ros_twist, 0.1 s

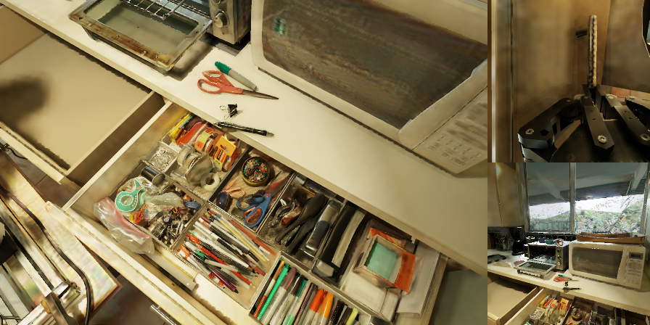R 147 317 103, 72 -27 -64, -68 -8 -73, 13. Camera 312 -543 757, 34 29 -89, 64 -77 0

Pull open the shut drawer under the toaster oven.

twist: {linear: {x: -0.003, y: -0.003, z: 0.017}, angular: {x: -0.03, y: -0.04, z: -0.01}}
gripper: {position: 0.032}
